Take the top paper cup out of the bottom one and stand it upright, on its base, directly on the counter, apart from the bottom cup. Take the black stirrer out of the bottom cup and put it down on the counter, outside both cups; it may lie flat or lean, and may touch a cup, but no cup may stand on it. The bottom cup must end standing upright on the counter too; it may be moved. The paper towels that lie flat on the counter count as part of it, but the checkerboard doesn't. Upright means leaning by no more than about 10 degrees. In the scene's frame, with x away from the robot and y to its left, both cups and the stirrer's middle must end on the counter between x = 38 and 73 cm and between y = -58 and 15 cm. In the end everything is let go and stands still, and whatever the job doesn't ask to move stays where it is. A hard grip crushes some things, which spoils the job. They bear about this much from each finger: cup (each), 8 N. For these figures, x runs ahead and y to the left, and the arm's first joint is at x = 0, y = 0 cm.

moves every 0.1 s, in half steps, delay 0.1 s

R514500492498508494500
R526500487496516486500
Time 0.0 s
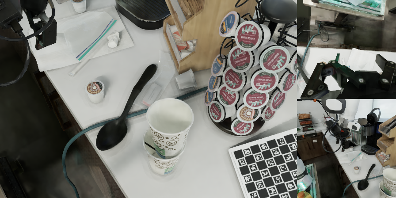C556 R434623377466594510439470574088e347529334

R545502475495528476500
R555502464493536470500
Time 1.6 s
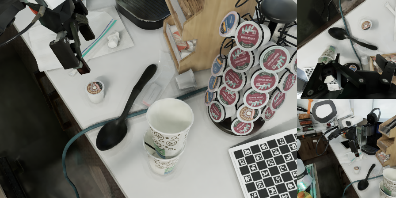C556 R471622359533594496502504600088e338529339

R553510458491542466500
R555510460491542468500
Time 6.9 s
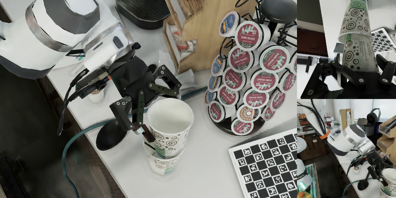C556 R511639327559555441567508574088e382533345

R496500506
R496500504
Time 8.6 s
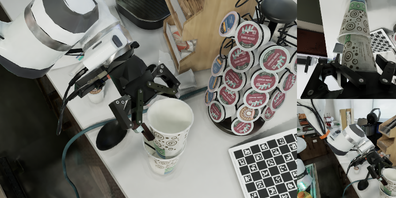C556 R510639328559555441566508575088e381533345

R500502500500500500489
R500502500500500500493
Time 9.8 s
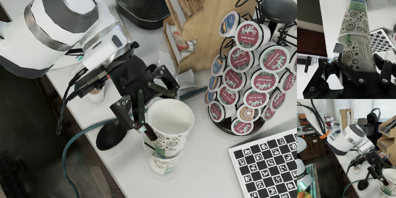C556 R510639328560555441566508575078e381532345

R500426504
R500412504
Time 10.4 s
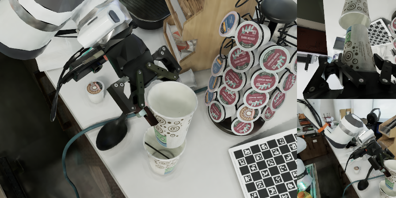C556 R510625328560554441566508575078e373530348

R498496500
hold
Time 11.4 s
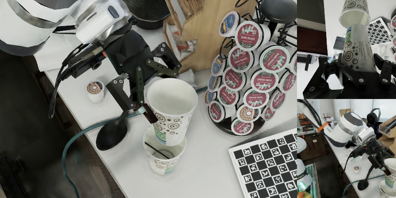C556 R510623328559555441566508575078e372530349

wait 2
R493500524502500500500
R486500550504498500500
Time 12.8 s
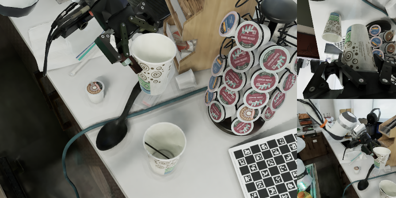C556 R501626361563559450559505580078e366529354

R462530579502502496500
R466534579504502498500
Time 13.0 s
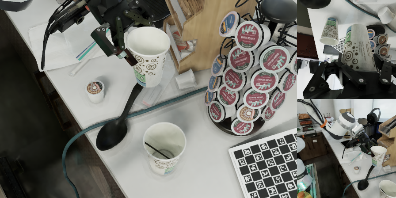C556 R499628367564560451558504581078e366529355

R467538581504502498500
R469542581504502498500
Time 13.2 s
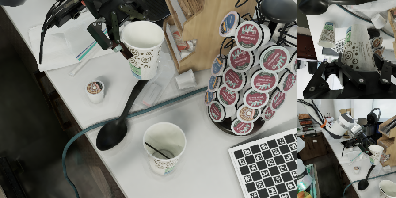C556 R496629373564560452557504582078e366529356

R471544581504502498500
R473544583504502498500
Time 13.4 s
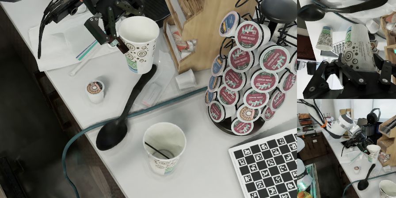C556 R493632380565560453556503583078e367529357

R475542587504502498500
R477538589506502498500
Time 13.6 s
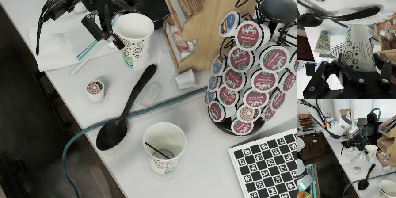C556 R491635386565561454555503583078e368530357

R483550584506502498500
R488560576506502498500
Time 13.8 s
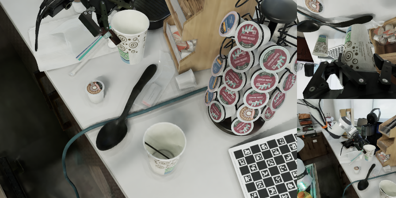C556 R488638392565561455555503584078e371530358

R492568566504502496500
R502552548504502496500
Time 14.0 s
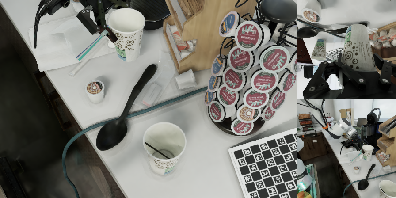C556 R485642397565562456554503584078e374531359

R511550534502502494500
R517544525502502492500
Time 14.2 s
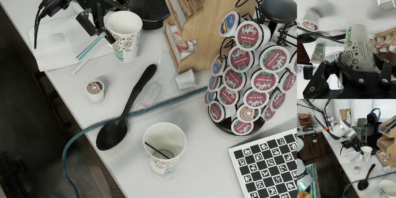C556 R484646400564563456554503584078e377532360

R517542519502502492500
R517538519502502492500
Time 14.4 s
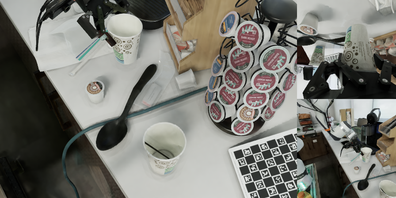C556 R484650400564563456554503584078e380533360

R517532517502502492500
R517526517502502492500
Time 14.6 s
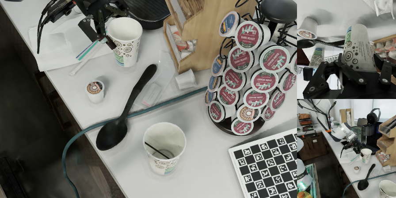C556 R484653401564563456554503584078e383534360

R518522515502502492500
R518520515502502492500
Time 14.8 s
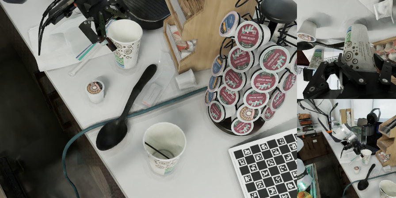C556 R484655401564563456555503584078e385535360

R518520513502502492500
R518518513502502490500
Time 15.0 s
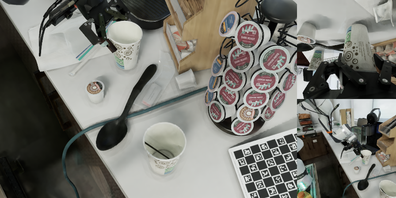C556 R484656401563564456555503584078e386536360

R518512511502502490500
R516508510502502492500
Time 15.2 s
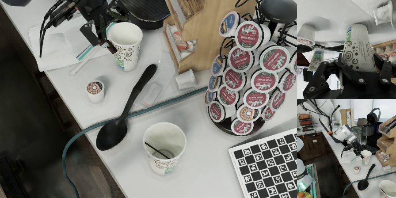C556 R484657402564563456555503584078e387536360

R516504510502500492500
R516504510502500492500
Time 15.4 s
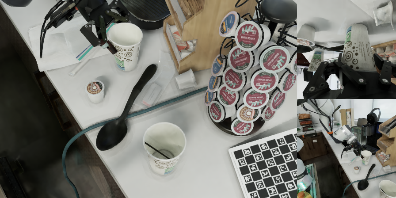C556 R484658402564563456555503584078e388537361

R516504510502500492500
R516504510502500492500
R514504508502502494500
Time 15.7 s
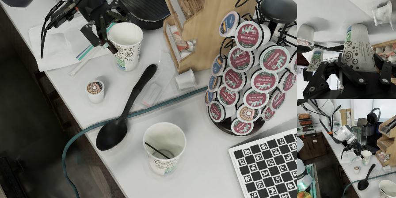C556 R485658402565563456555502584078e388537361

R510504506
R506502504
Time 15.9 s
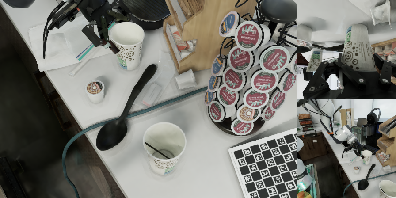C556 R486658402565562456555501583078e389537361

hold
hold
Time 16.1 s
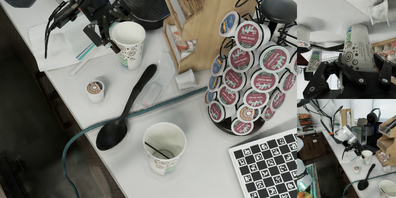C556 R486658403566561456555500583078e390538361

hold
hold
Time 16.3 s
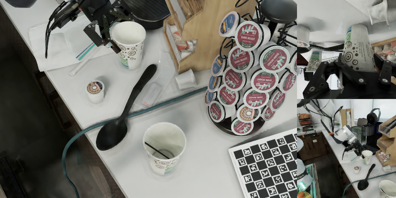C556 R486658403566561456555500583078e390538361

R496500500500500500510
R496500500500500500510
R494498500500500500507
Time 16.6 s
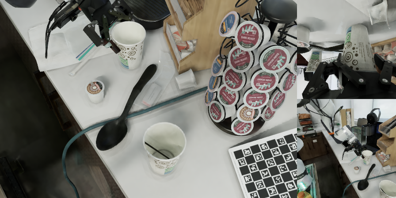C556 R486658403566561456555500583085e390538361

R494494502
R482472509500498504500
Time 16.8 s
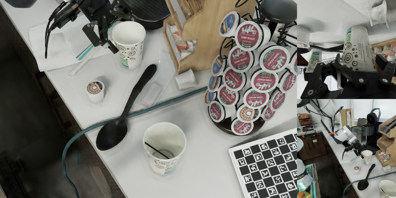C556 R486659403565562456555500583088e390538361

R469450517502494506500
R455414517501490516500
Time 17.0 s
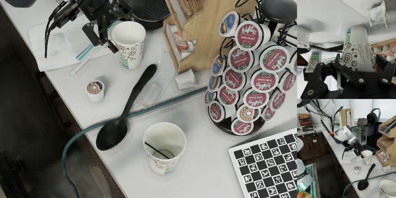C556 R486658404565562457555500583088e389538361

R444384512503484524500
R457388475503478530500
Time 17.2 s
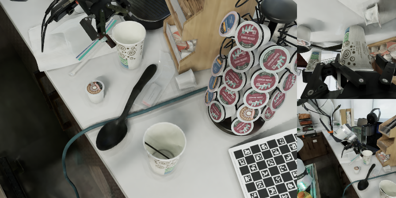C556 R484654407563565458554502584088e385536361

R476404435503474530500
R489436418501476526500
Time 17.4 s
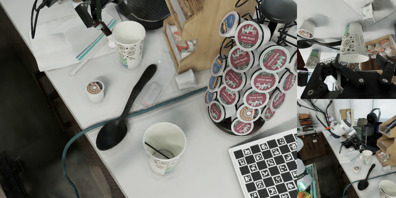C556 R481646408560571462549504587088e377532360

R499456404503476528460
R501466404505476530460
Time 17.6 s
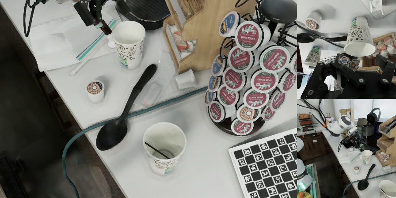C556 R482641402557575466544507589086e369530358

R503468416505476528460
R507464416505476528460
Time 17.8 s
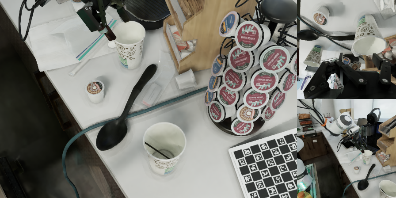C556 R483640395552580469539510591071e366529357

R507464416505474528460
R504466426505476526462
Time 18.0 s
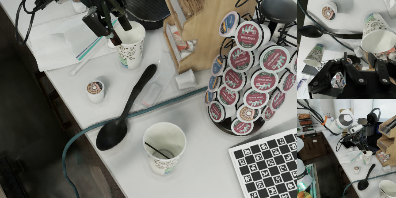C556 R485638389547584473534512593052e364529356

R508468424507474526471
R510472424507472528481
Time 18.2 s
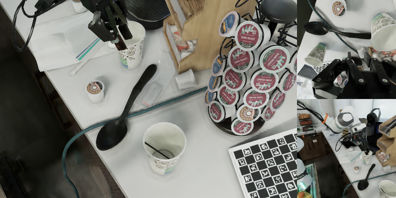C556 R486636382541588476529513595034e362528354

R512474434507474526490
R516476430505474528500
